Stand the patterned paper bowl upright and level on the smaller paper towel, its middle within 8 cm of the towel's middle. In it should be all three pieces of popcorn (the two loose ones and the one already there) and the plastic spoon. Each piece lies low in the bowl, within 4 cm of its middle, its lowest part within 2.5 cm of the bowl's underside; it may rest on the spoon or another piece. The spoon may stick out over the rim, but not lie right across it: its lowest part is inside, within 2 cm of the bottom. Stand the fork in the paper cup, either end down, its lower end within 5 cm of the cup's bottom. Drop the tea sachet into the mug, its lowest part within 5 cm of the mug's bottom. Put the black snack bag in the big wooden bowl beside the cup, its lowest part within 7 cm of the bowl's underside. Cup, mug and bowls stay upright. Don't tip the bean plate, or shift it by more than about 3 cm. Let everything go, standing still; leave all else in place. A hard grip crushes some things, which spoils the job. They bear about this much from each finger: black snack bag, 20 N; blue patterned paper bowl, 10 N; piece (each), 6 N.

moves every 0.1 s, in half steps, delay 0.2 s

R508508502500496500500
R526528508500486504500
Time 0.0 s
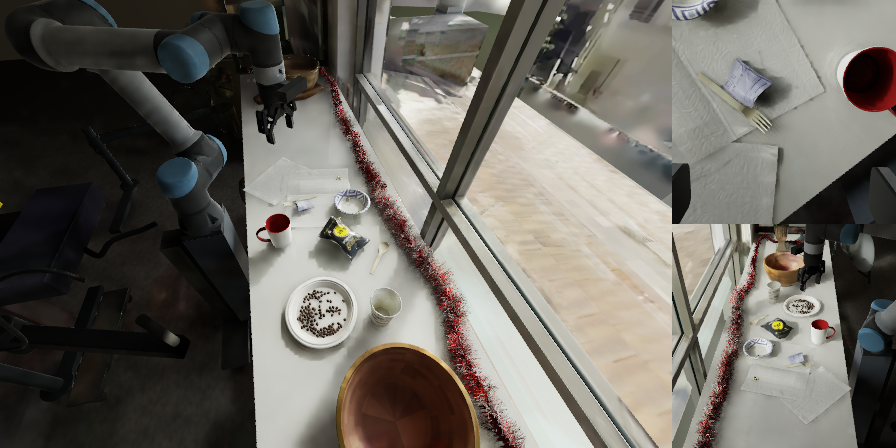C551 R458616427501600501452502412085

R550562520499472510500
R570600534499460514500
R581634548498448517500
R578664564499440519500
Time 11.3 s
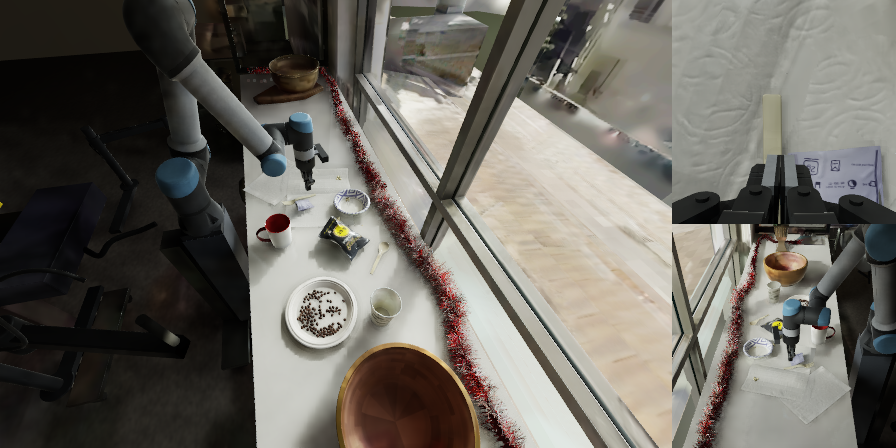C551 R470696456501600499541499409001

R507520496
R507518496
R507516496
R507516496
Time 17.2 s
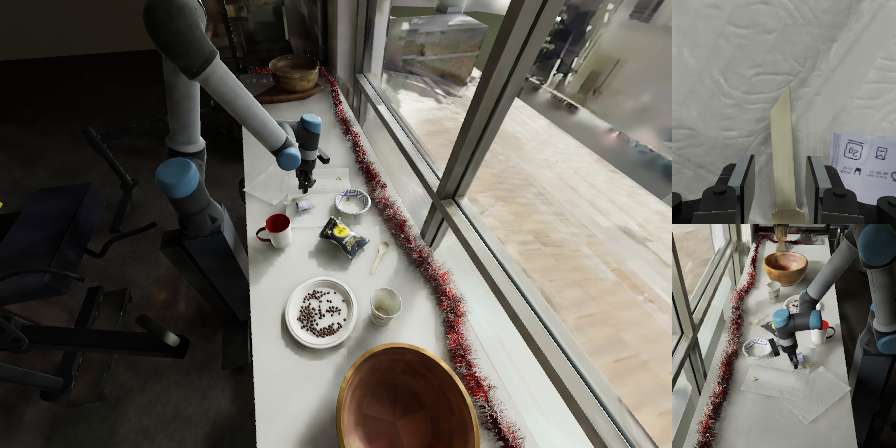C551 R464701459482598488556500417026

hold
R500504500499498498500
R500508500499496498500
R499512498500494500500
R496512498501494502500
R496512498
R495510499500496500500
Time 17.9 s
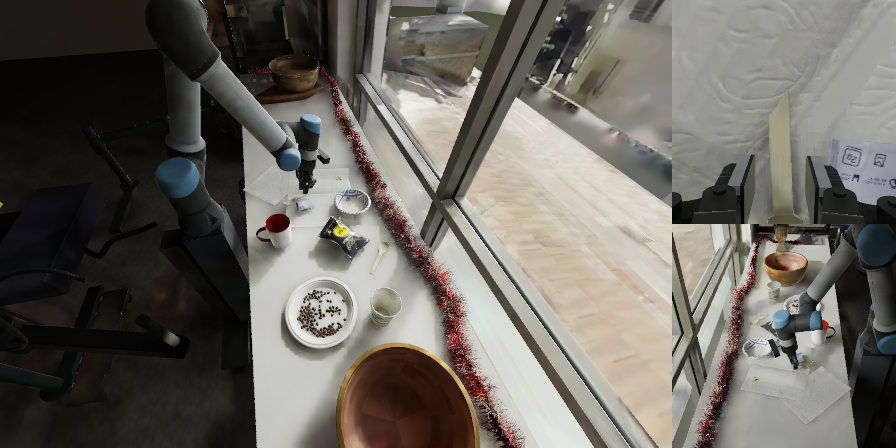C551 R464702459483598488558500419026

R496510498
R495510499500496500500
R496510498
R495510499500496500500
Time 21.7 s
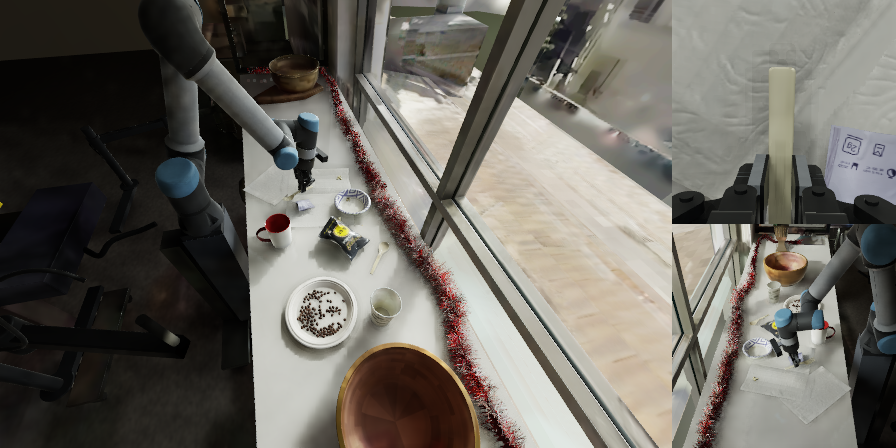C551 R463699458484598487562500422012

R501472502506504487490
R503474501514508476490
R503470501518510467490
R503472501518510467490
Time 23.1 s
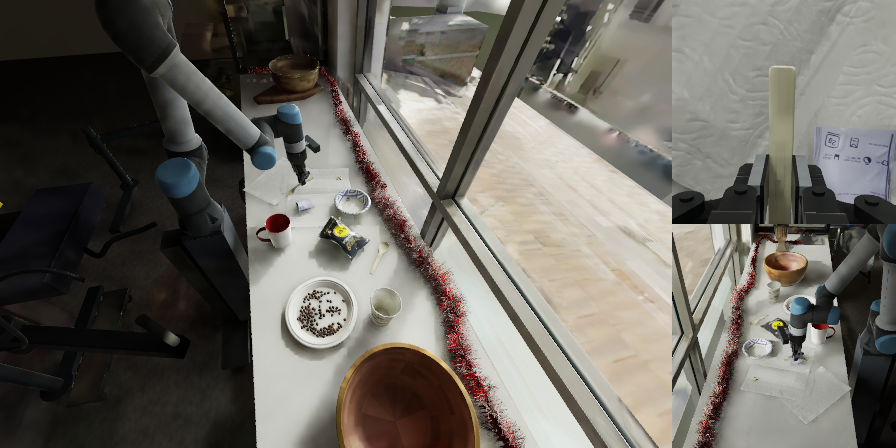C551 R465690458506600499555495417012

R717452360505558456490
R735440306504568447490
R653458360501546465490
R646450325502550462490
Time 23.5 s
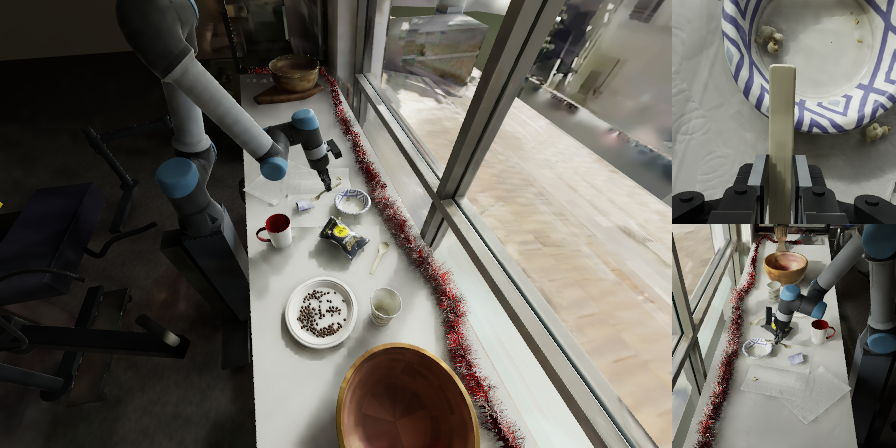C551 R497683440527596497527489404012

R646436276499558454490
R627444299500550459490
R598440283498550460490
R579432250496554456490
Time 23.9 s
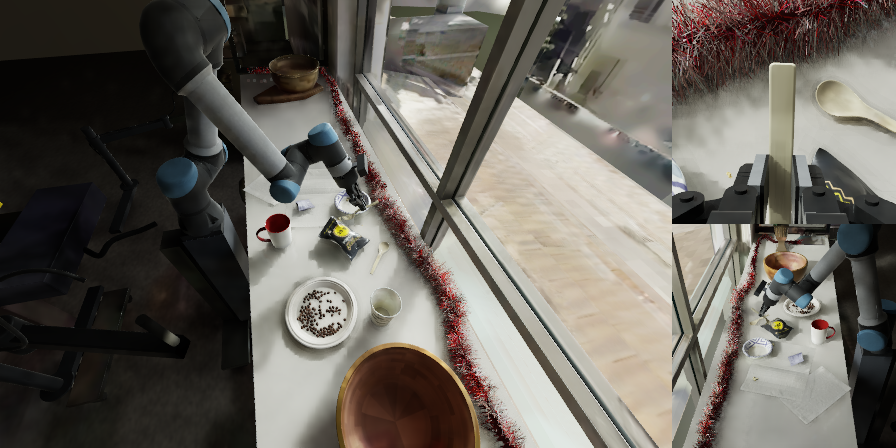C551 R525673404549586484489488401012

R566440276496548461490
R533444288494542465490
R514442282491542464490
R502430229489552456490
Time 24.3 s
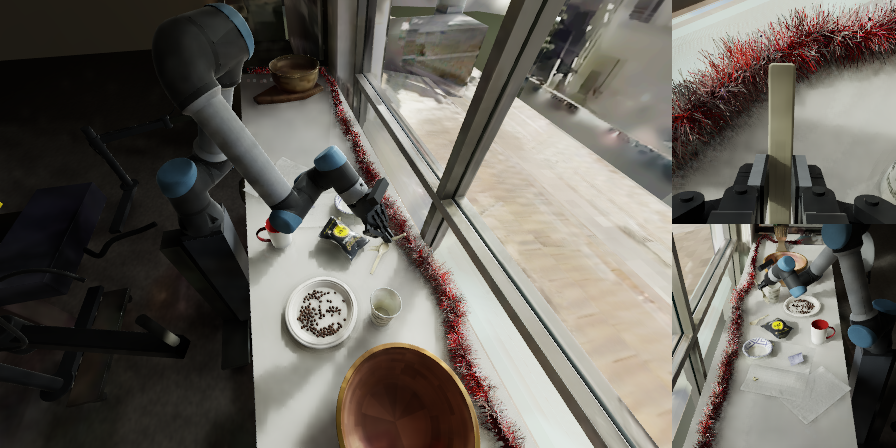C551 R538663366561572466459492409012

R484448295490540466490
R482466372494524481490
R492484442498510492490
R498496485
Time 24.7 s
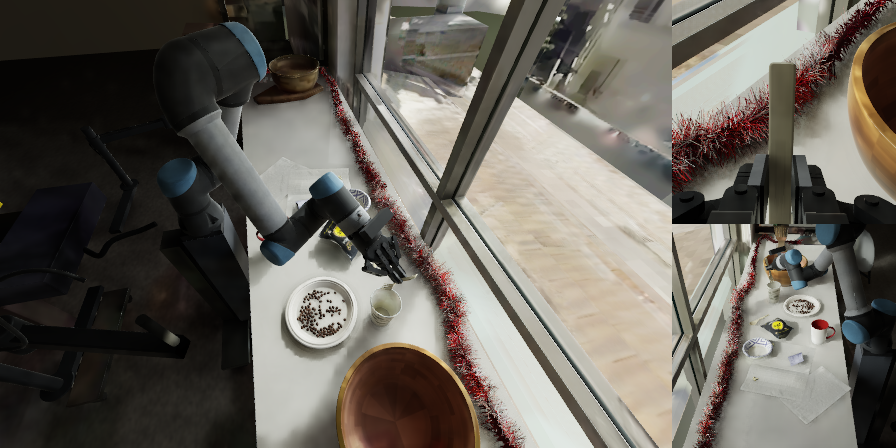C551 R538652327563555446435499424012

hold
hold
hold
R504512495
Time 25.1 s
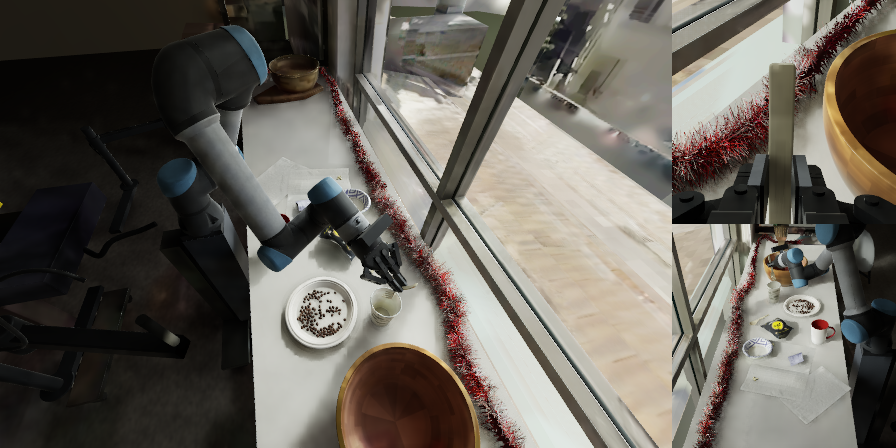C551 R538651323563553444434500425012

R506522494
R508532493
R508530493
R509532492
R508520493
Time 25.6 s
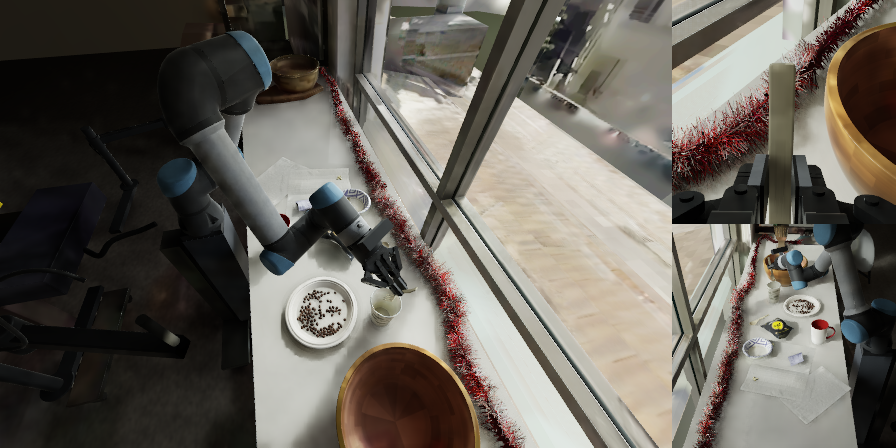C551 R539655322563554444434500425012

R502522496
R500524500
R498532501
R497534502
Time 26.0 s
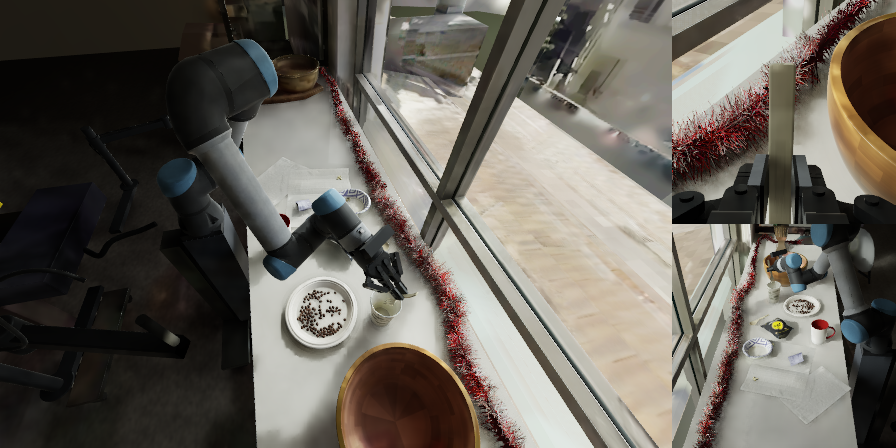C551 R540660321563553444434500425012

R497534502
R498536504
R497528502
R497528502
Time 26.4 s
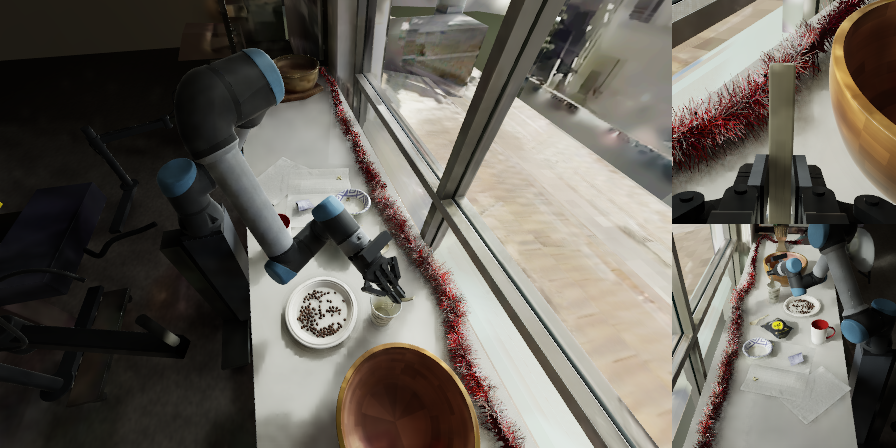C551 R539665321563553444433500425012

R498528504
R498536504
R498534504
R498536504
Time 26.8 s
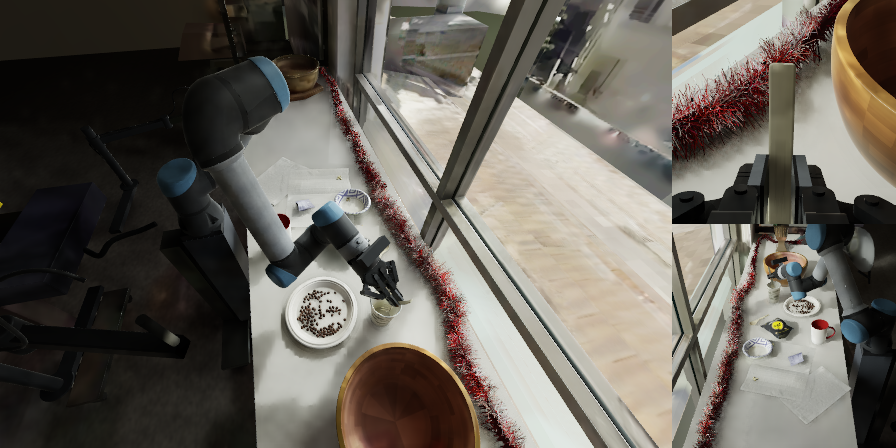C551 R539670322563553444433500425012

R498534504
R498526504
R499518503
R501512502
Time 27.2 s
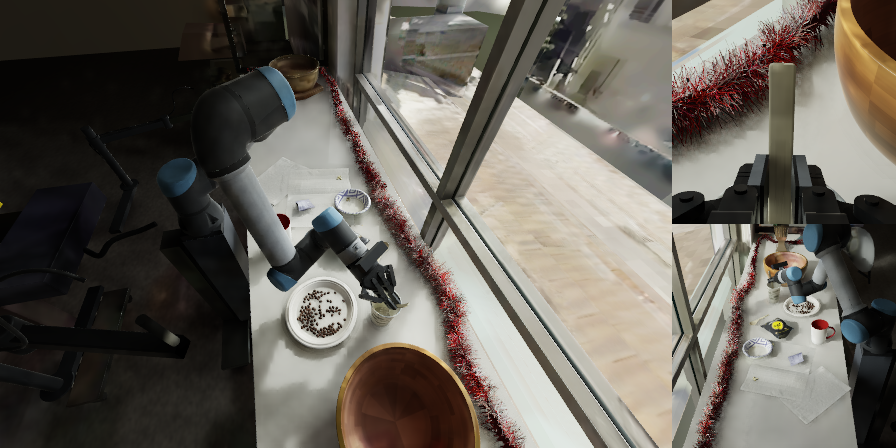C551 R538676322563553444433500425012

R500512500
R500510500
R501506502
hold
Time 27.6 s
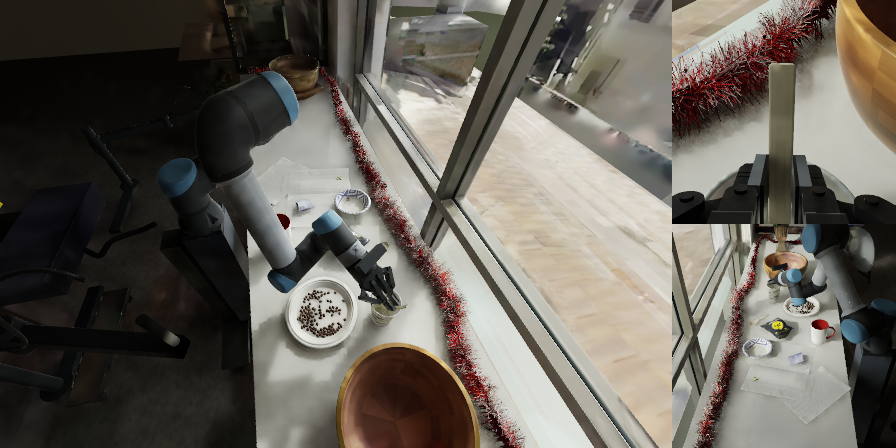C551 R538679322563554444433500425012

R501500502499500498518
R502500499499500498518
R502500499500500500518
R500500500500500500510
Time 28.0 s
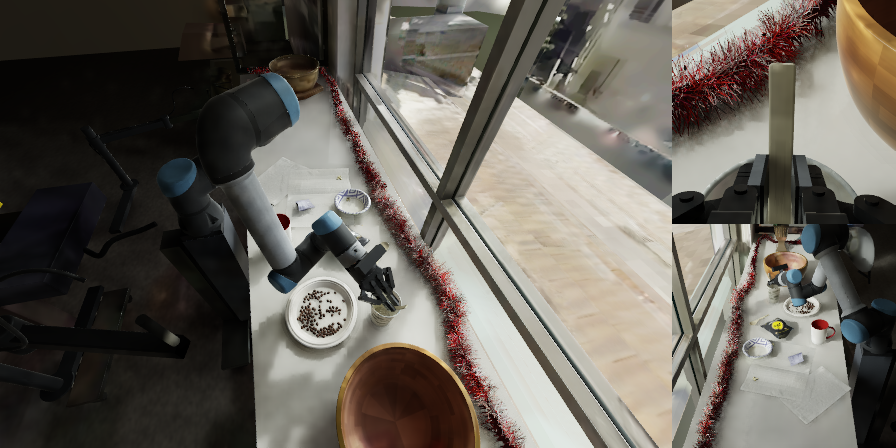C551 R538680322563553444433500425016

hold
hold
hold
hold
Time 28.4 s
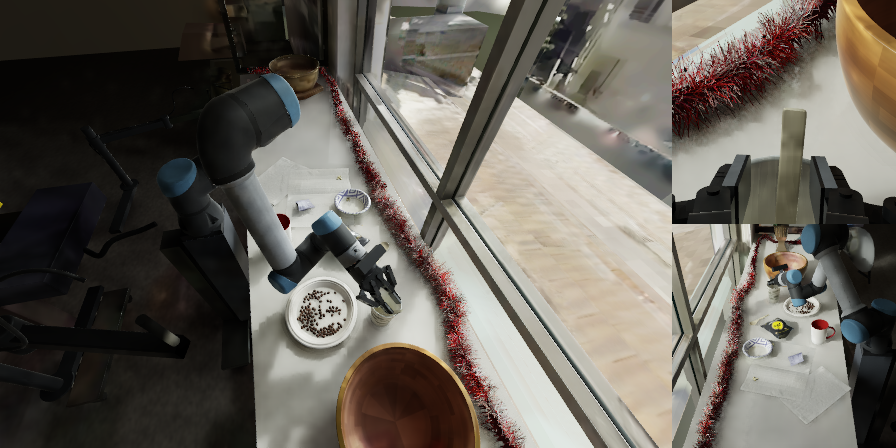C551 R538679322563553443433500425030

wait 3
R492494507
R486488515
R479482519
R480480521
R480478518
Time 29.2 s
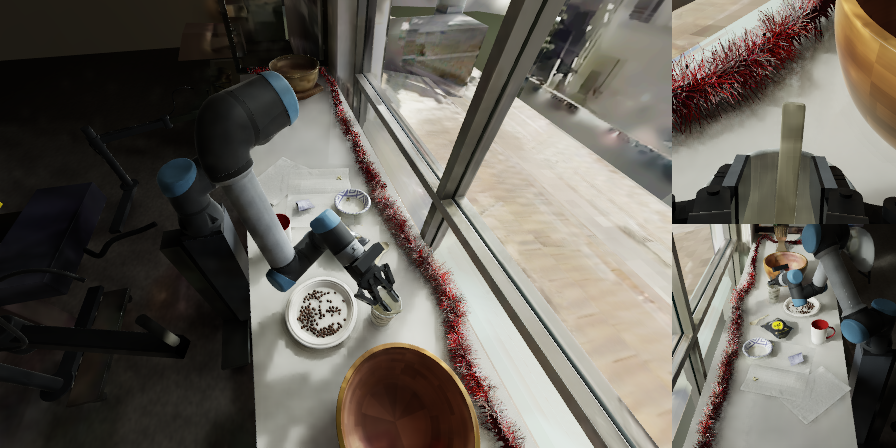C551 R537679324563553444433500425030

R480478518
R480478518
R482480517
R488474511500500500540
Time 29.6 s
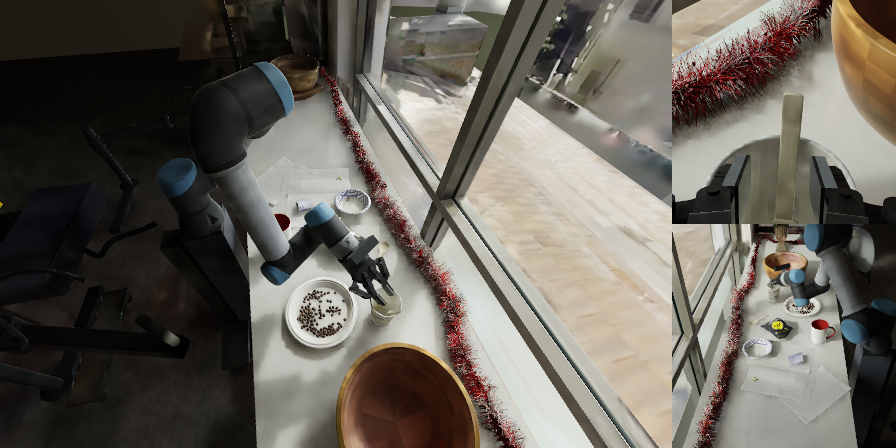C551 R533676327563553444433500425030

R492470507500500500540
R496464505500500500540
R494464506499500498540
R494464506499500498530
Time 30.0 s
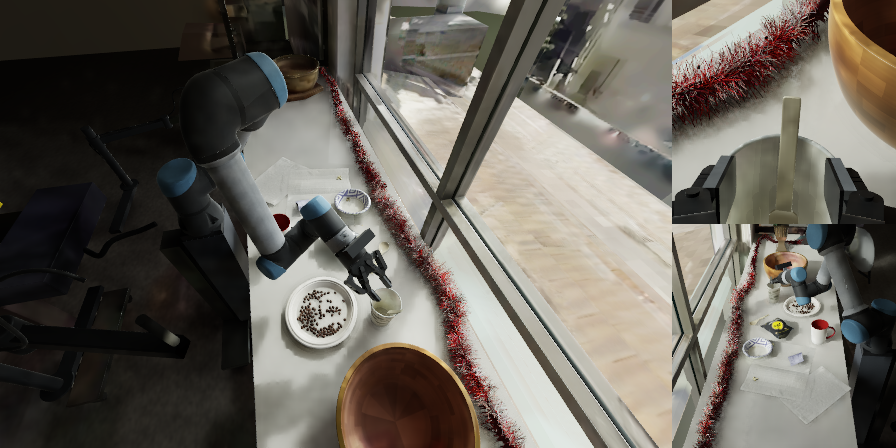C551 R531672329563554444433500425050

R494464506500500500518
R498476504500500500506
R499486503513500502500
R499494503524498505500
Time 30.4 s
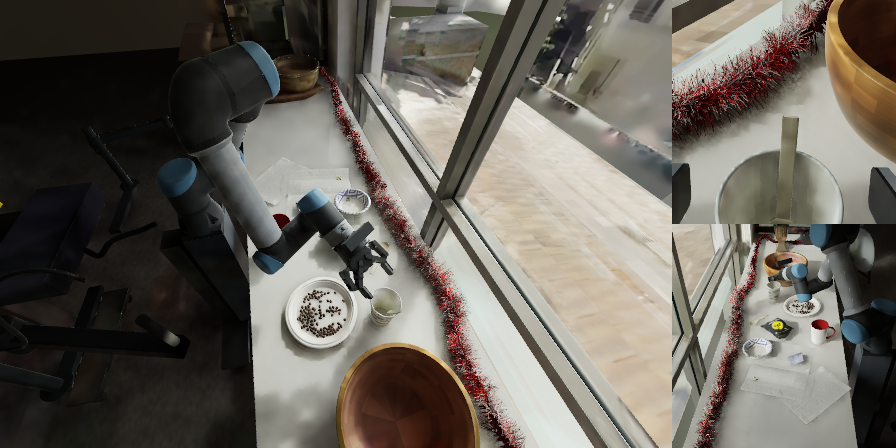C551 R530666330563553444433500425085

R499492503534498508500
R499490503534496508500
R500490500533498506500
R500488500533498506500
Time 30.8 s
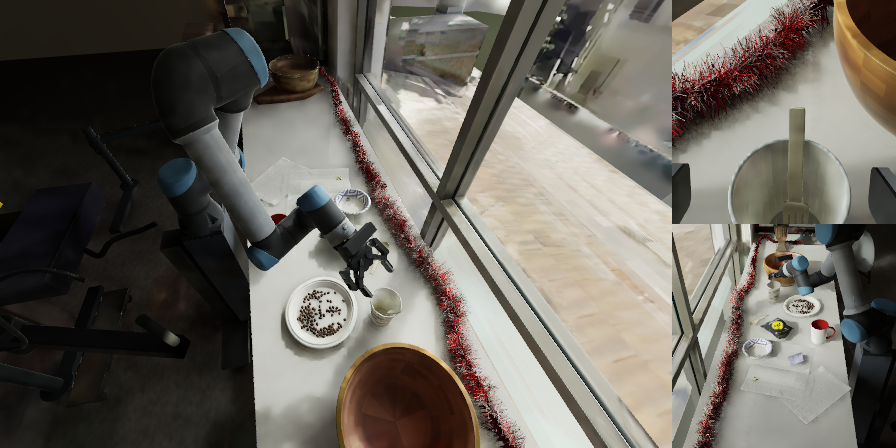C551 R529665330561563453434509425085

R501488497533498506500
R502486499533498506500
R502490496520498503500
R502490496507500501500
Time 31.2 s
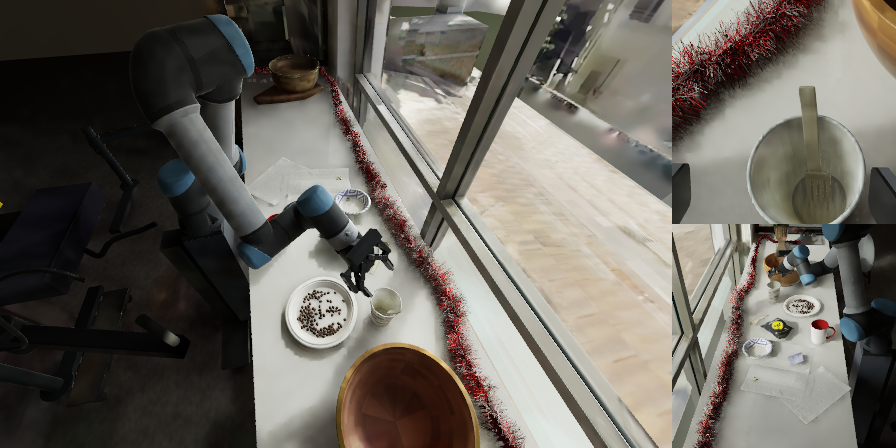C551 R529664331559575470435522427085

R501494495
R500494496
R501496497
R501496497
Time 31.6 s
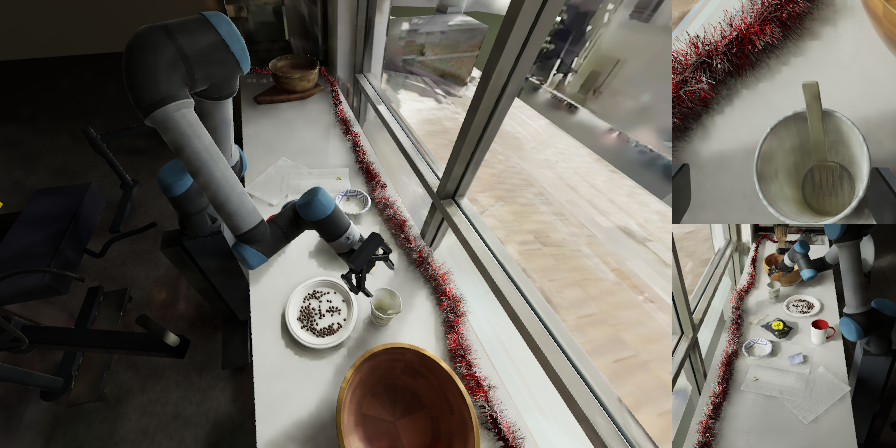C551 R529663331558577475435525429085

hold
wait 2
R494506510504498502500
R479528544514490508500
R456558592529480518500
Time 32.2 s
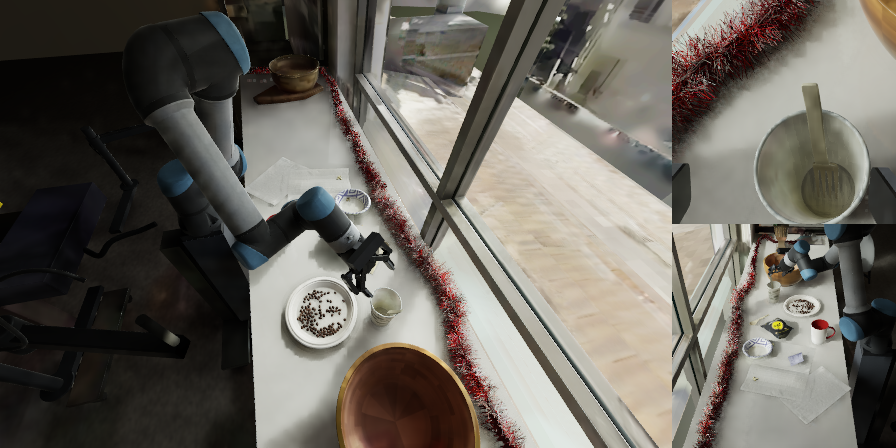C551 R529663331558577475435526429085

R431580638542472525500
R411586671552468526500
R397576687558468525500
R394560689559470522500
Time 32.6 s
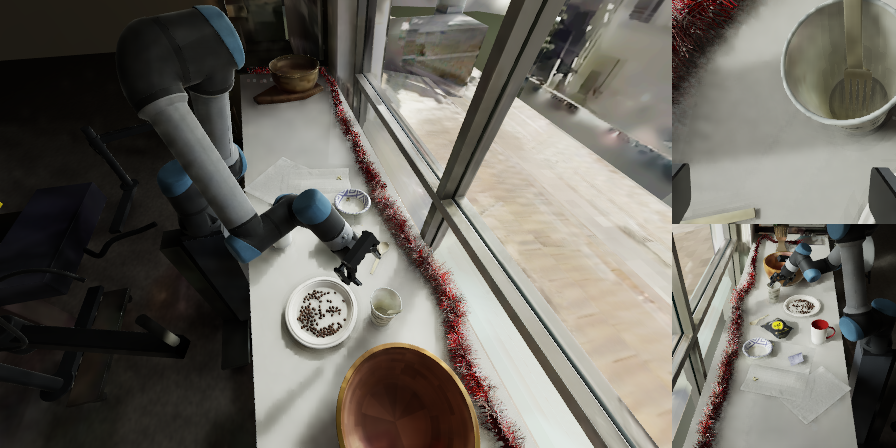C551 R521673348551586497441532426085

R401540674554476518500
R417524642545482511500
R446512591529490506500
R474506543514496504500
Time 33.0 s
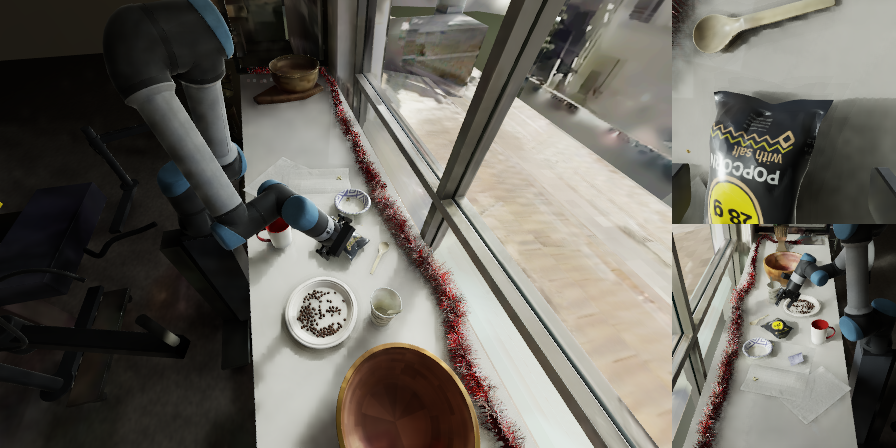C551 R503683380537586535448550431085

R491504512
R496502505
R498502504
R498502504
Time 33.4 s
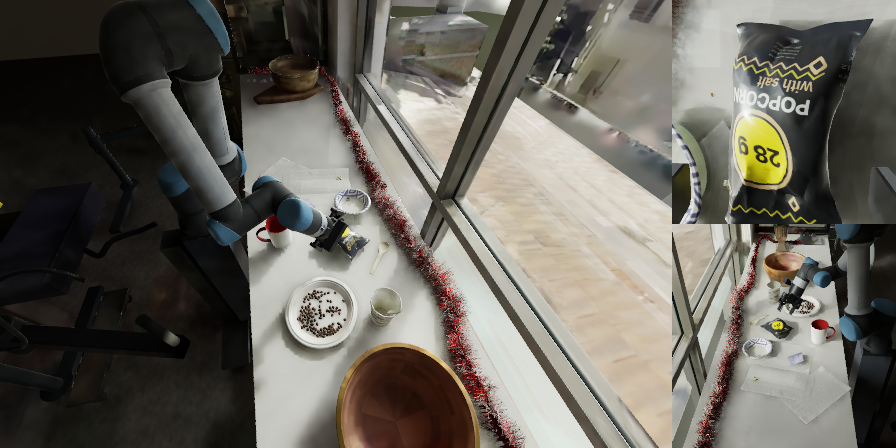C551 R498684388534583544449556434085

R498502504
R498502504
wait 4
R504510507
R509520511500498500500
R513528515500496500500
R513528515
R515526514500496500500
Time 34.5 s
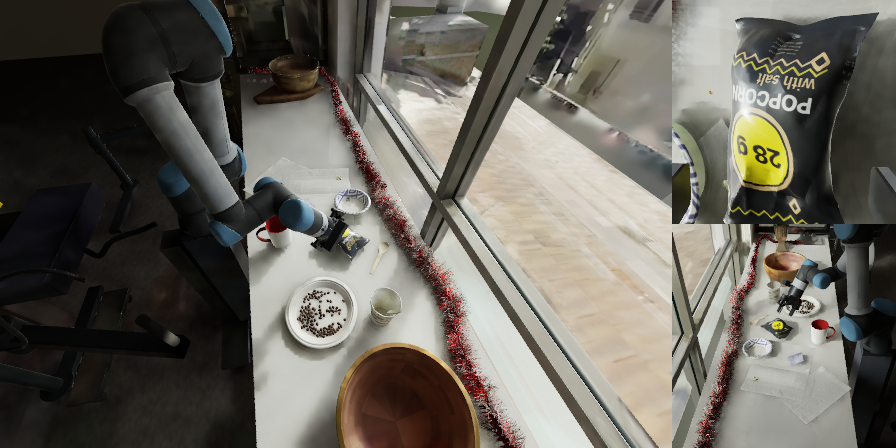C551 R499686390534583544449556434085

R512520509
R512522509499496498500
R515524510
R517528513499496498500
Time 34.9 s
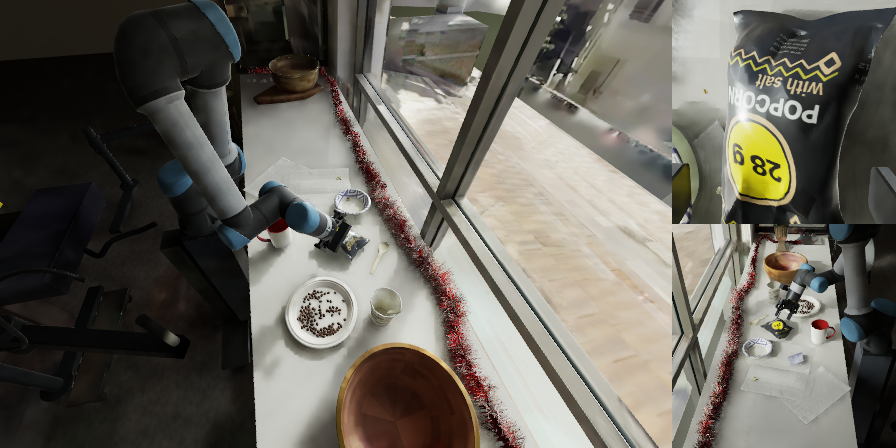C551 R501691393532583545451556433085

R517526513500496500500
R516526512
R514520508500496500500
R512522509
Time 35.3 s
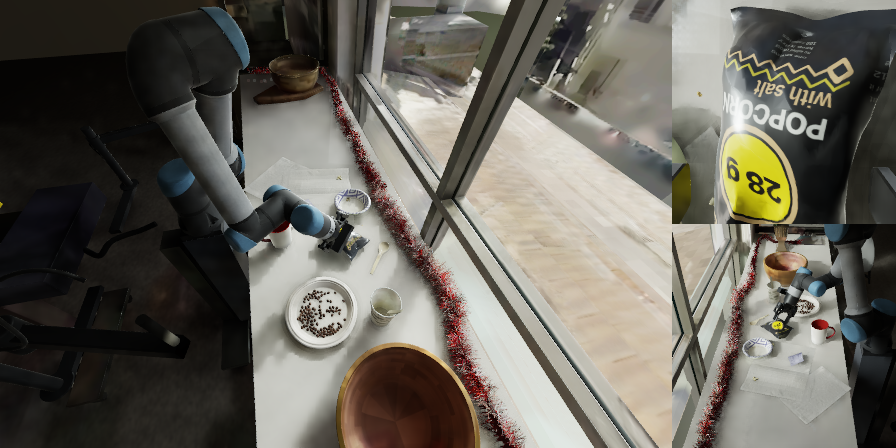C551 R503696395531583546452556432085

R513522511
R514528513
R514526513
R512522509
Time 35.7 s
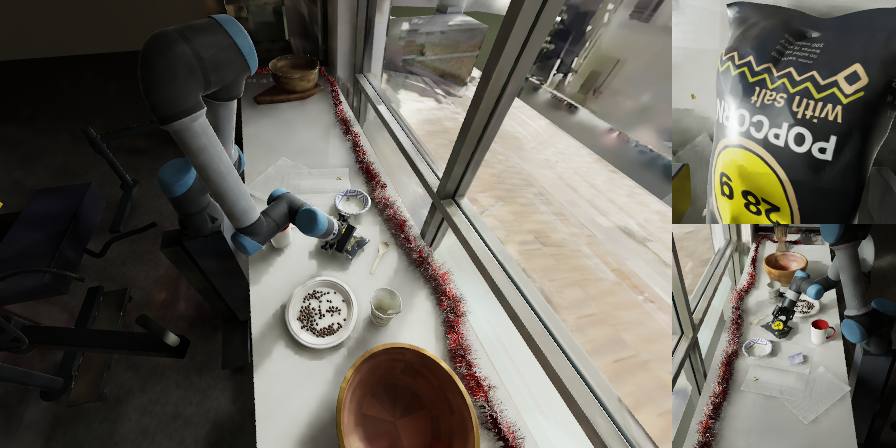C551 R505700398531583546453556431085

R511516507
R509510504
R508508502
R508508502
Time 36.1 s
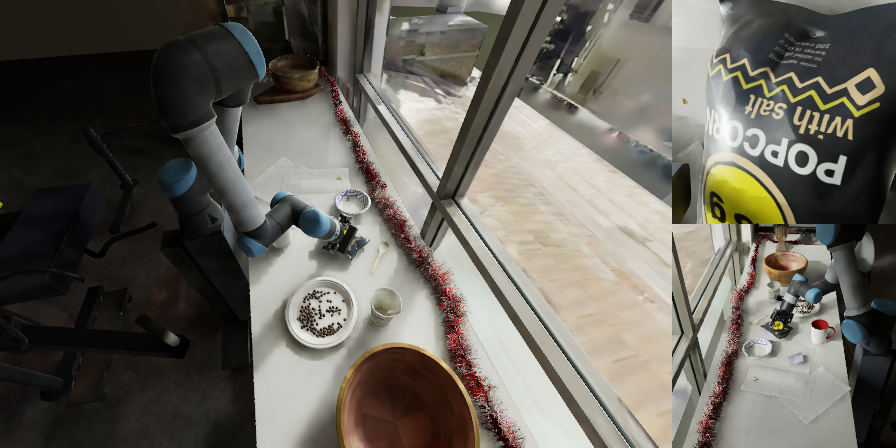C551 R506704400530583546453556431085

R507506501
R504502500
R503500498499500498487
R503500498499500498487
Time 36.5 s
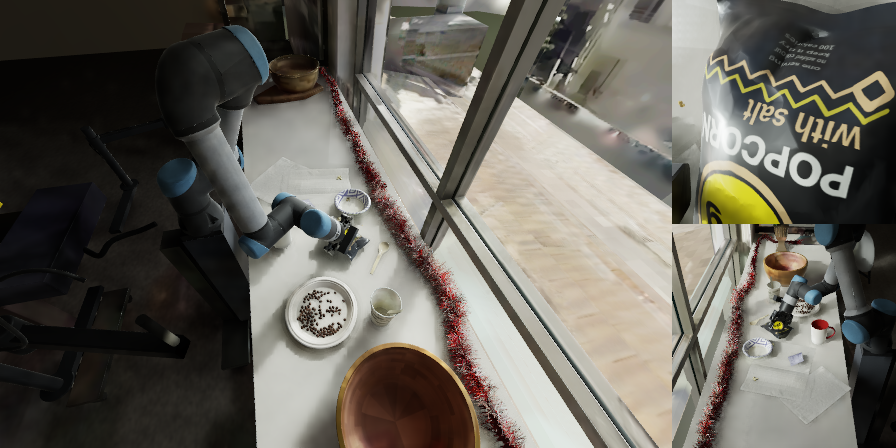C551 R507705400531583546453555431085

R503500498500500500488
hold
hold
hold
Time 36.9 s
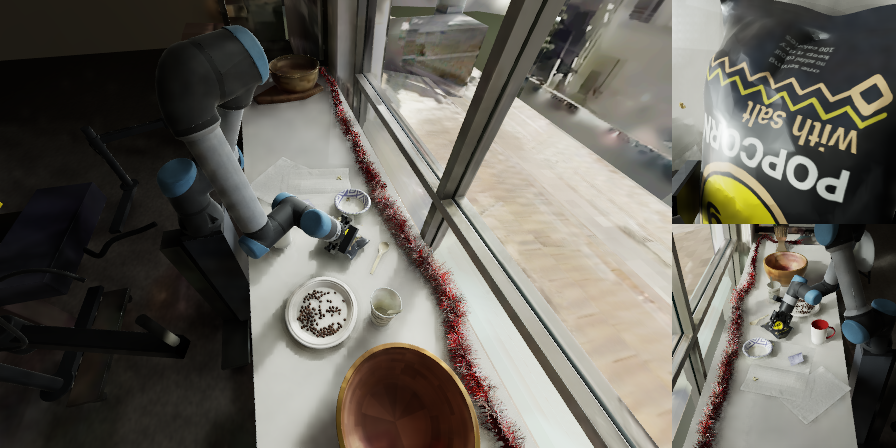C551 R507705400531583546453556431072

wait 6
R500500500500500500494
R500500500500500500494
R500500500500500500495
hold
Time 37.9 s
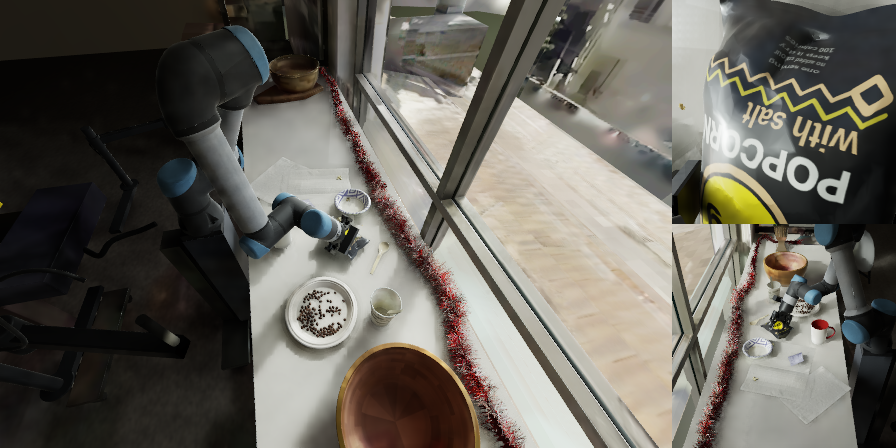C551 R507705400531583546453556431070

hold
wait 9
R500488500
R500476500
R502466499
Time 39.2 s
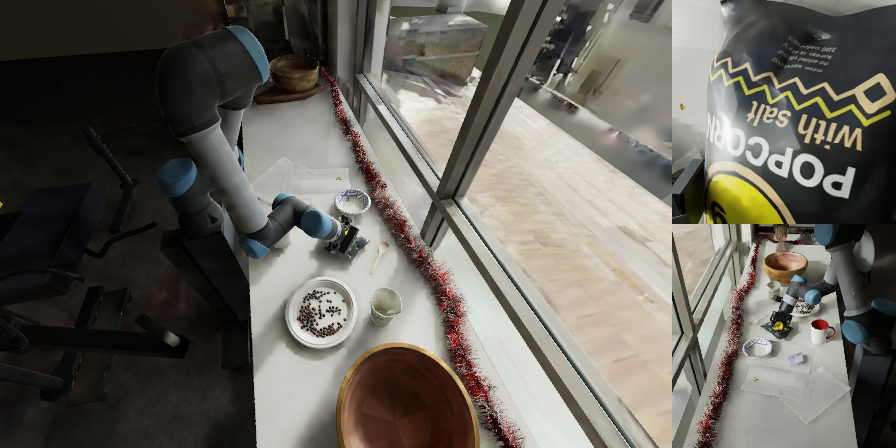C551 R507705400531583546453556431067

R502464499
R502464499
R500464500499504498500
R502464499499508498500
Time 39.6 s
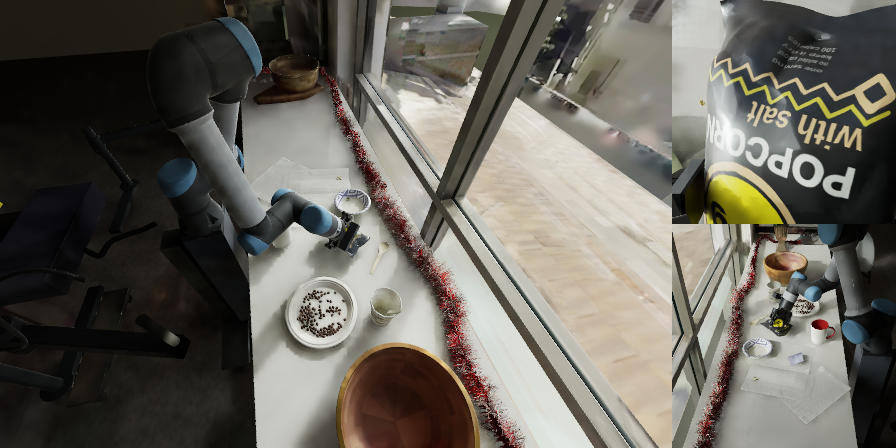C551 R507700400530583546453556431067

R500464500499510498500
R500464500502510499500
R498466501502510499500
R500472500500510500500
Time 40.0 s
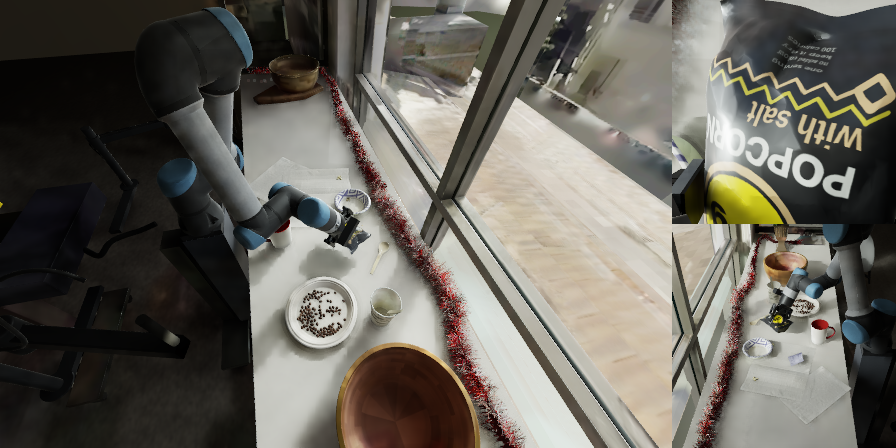C551 R508694400533583545451556433067

R497472499500510500500
R497470499500510500500
R498464501500510500500
R498464501500510500500
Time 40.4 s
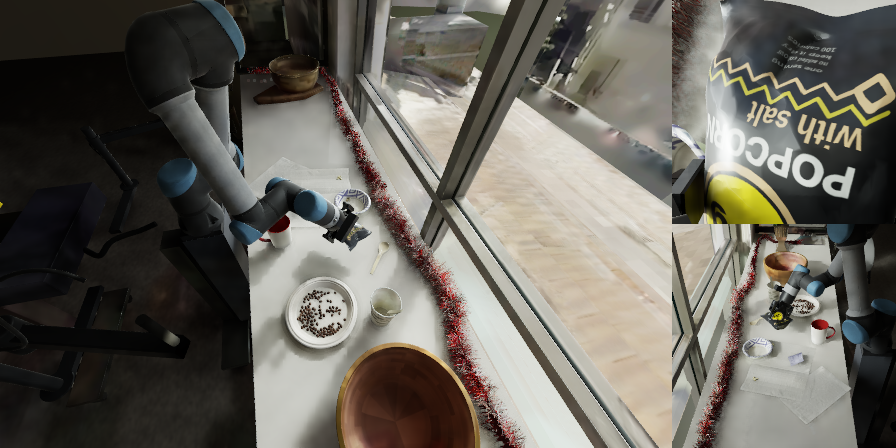C551 R508688400536583543447556436067

R498466501500510500500
R497472502500508500500
R498472501500508500500
R497470502500508500500
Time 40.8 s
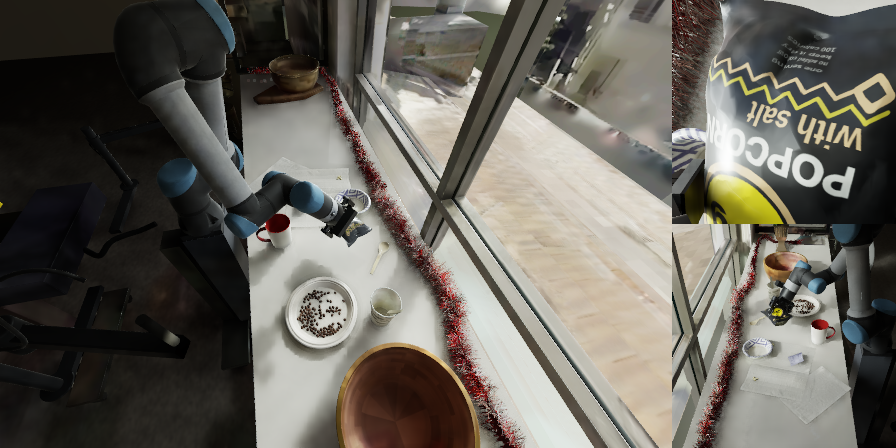C551 R508682400539583541443556440067

R498468501500510500500
R497468502500510500500
R497468502500510500500
R497472502500508500500
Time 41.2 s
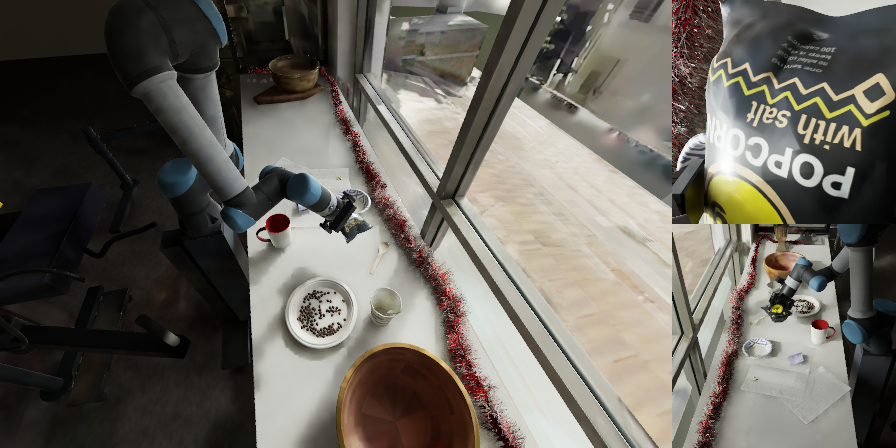C551 R508677400541583538440556443067

R497484502
R497496502
hold
hold
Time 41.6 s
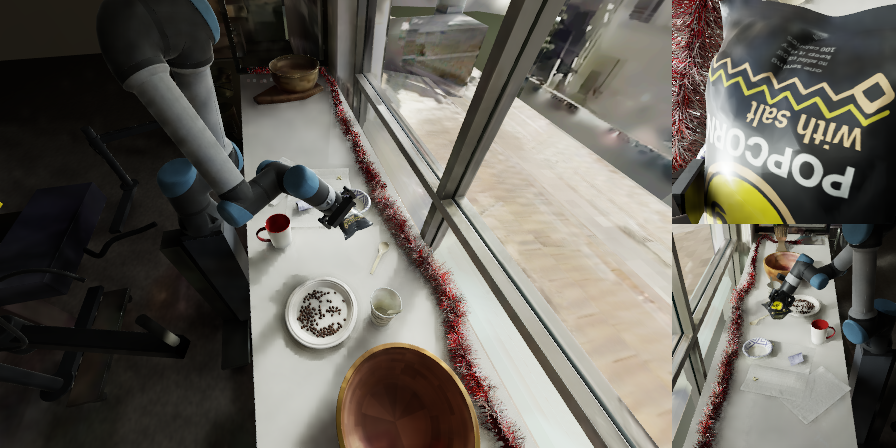C551 R508673400543583536438556446067

R501500495501502502500
R515496473499510503500
R534492439499520505500
R553488403496530509500
R567482372495540512500
R577478344495550512500
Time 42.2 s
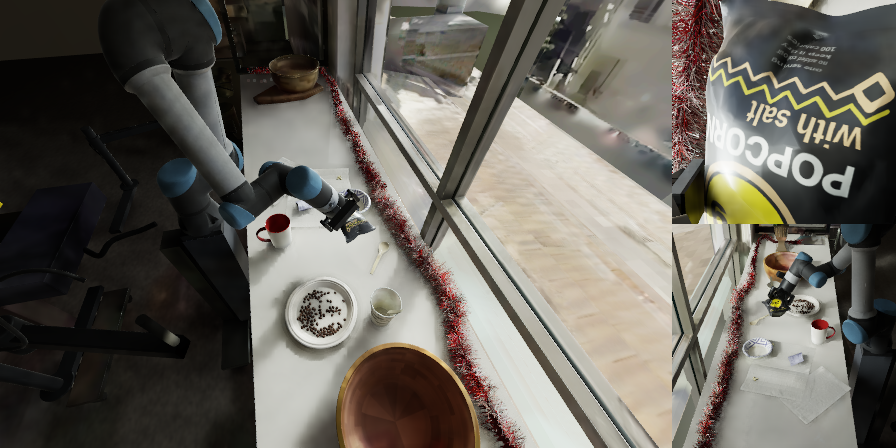C551 R511672393543584533432554450067

R581472318495558512500
R580468298494564510500
R576460282493570508500
R568456272494576506500
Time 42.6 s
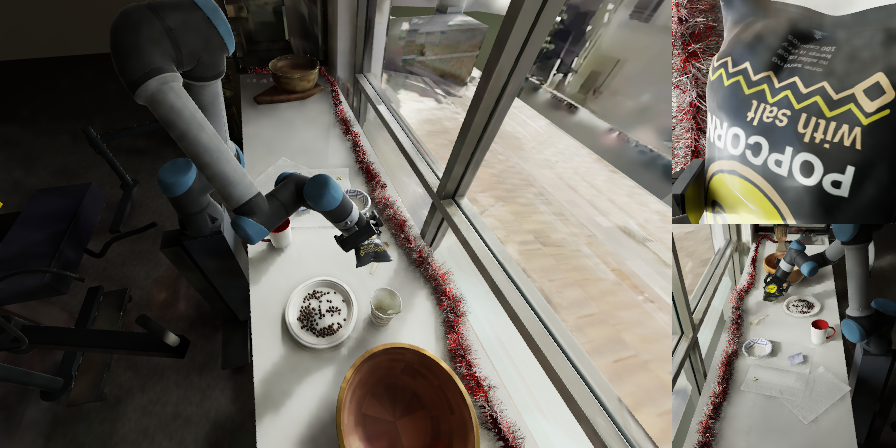C551 R525667365544588516416547473067

R559452264495580503500
R547448264496580500500
R533446267495580496500
R520444277493576492500
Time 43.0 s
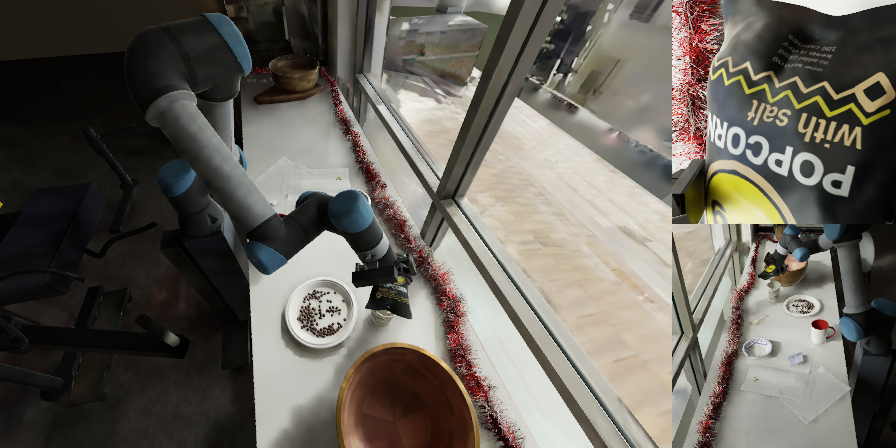C551 R538659324543590491411544513067

R509446290492574491500
R499446307493568488500
R491450330495562487500
R486456354495554487500
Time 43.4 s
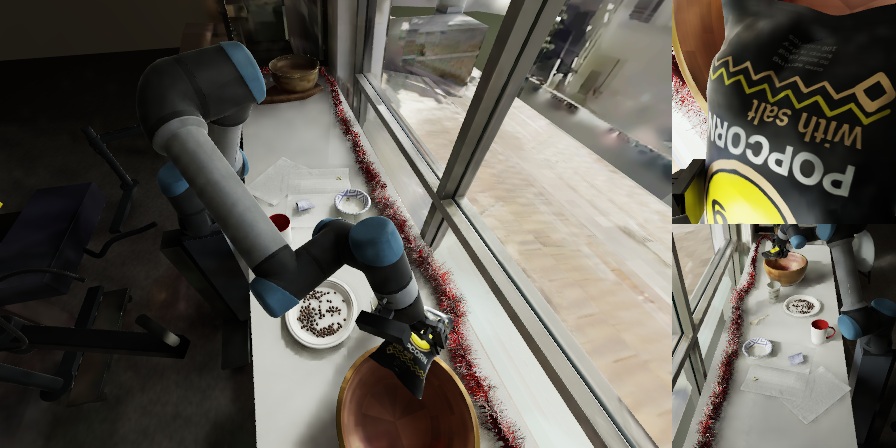C551 R542649285538587468429549550067

R483466381494544490500
R484474412495534491500
R488484447497520495500
R495494475499510498500
